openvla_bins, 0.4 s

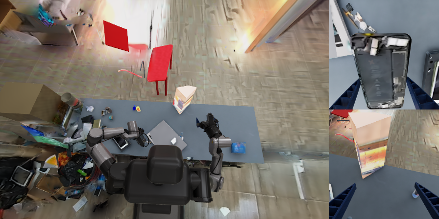R 308 65 1170, -17 -54 83, 98 -20 7, 101. L -241 232 1330, -2 32 95, -83 52 -20, 76. Camera 1395, 0 -38 -92

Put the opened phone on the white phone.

128 128 128 128 128 128 255 91 135 125 126 126 126 89
